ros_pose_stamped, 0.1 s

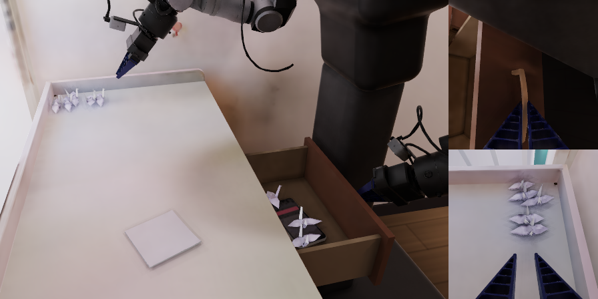R 510 -368 88, 71 1 -70, 1 -100 0, 26. L 7 147 -70, 55 -57 -61, -74 0 -67, 9. Camera 478 771 516, -21 -82 -53, -97 24 0
right_pose: {position: {x: 0.5098, y: -0.3683, z: 0.0876}, orientation: {x: -0.923, y: -0.006, z: -0.384, w: 0.003}}
right_gripper: {position: 0.0259}
left_pose: {position: {x: 0.0073, y: 0.1465, z: -0.0696}, orientation: {x: -0.554, y: 0.704, z: -0.442, w: 0.046}}
left_gripper: {position: 0.0087}

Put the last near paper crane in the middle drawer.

right_pose: {position: {x: 0.5065, y: -0.3818, z: 0.0843}, orientation: {x: -0.923, y: 0.010, z: -0.384, w: -0.003}}
right_gripper: {position: 0.0261}
left_pose: {position: {x: 0.0073, y: 0.1465, z: -0.0696}, orientation: {x: -0.554, y: 0.704, z: -0.441, w: 0.045}}
left_gripper: {position: 0.0000}
